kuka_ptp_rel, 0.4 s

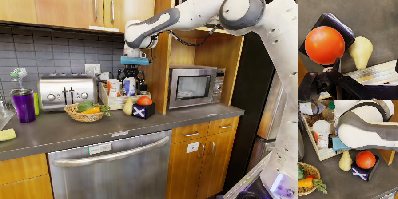R joints 12 32 5 -80 -3 114 47, 696 193 165, 4 0 -100, 50 87 2, 87. Camera -50 658 367, 74 -60 -29, -62 -79 5

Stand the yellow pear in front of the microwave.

PTP_REL {A1 -0.05, A2 1.58, A3 -0.31, A4 1.07, A5 -0.09, A6 0.67, A7 -0.19}
